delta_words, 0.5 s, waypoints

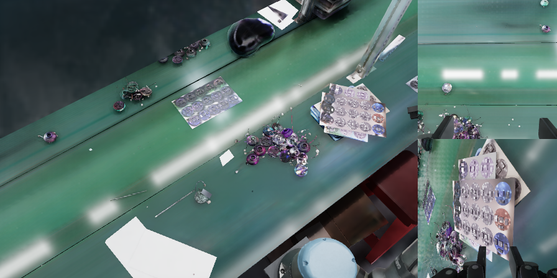R 657 897 623, -75 64 18, 63 77 -14, 28. L -522 580 56, -28 87 41, 83 1 56, 88. Camera 1023, 0 86 51, 100 0 0

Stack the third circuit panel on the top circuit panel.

R left 20 down 61 away 3 tipaway 3 tipleft 15 open 1
